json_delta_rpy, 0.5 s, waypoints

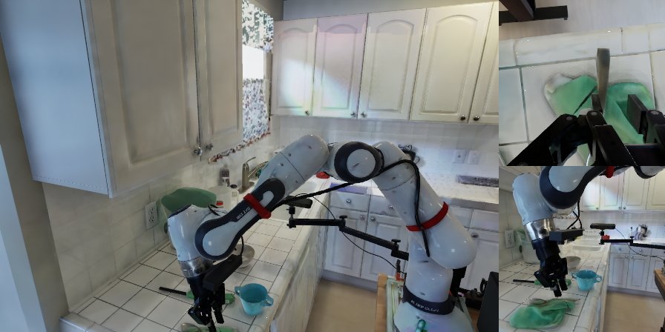R 543 307 87, -32 3 -95, 9 100 0, 33. Camera 191 859 736, 39 -88 -27, -91 -41 0

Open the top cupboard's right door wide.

{"arm": {"position": {"x": -10.2, "y": -0.3, "z": 25.0}, "rotation": {"roll": -0.2, "pitch": 0.5, "yaw": 0.0}, "grip": 0.45}}
